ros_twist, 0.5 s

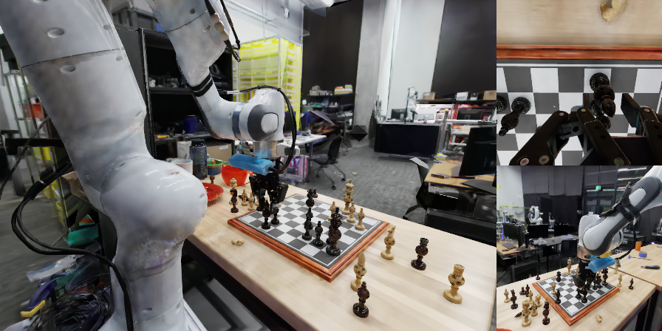R 384 87 83, 1 0 -100, -2 100 0, 38. Camera -109 -381 387, 65 72 -24, 75 -67 0

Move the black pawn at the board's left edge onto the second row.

twist: {linear: {x: 0.071, y: 0.098, z: 0.083}, angular: {x: 0.00, y: 0.00, z: 0.00}}
gripper: {position: 0.038}
